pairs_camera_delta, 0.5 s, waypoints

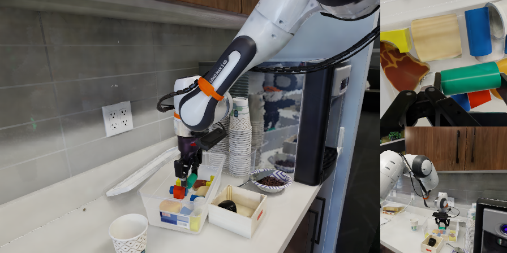R -2 180 820, 3 95 31, -51 28 -81, 64. Camera 488, -3 -96 -29

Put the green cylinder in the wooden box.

position x=+78 y=-78 z=-87 rotation rx=-0.5 ry=+5.5 rz=+1.6 grip=-40
